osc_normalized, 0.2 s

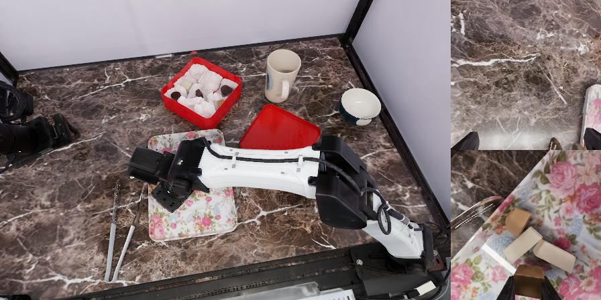R 235 88 40, 24 22 -95, 67 -74 -1, 24. L 359 331 141, 44 -21 -88, 14 -95 29, 95. Camera -35 4 716, 48 -8 -88, -16 -99 0

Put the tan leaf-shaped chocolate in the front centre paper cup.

[0.271, -0.065, 0.191, 0.181, -0.059, -0.120, 1.00, 0.000, 0.000, 0.000, 0.000, 0.000, 0.000, -1.00]
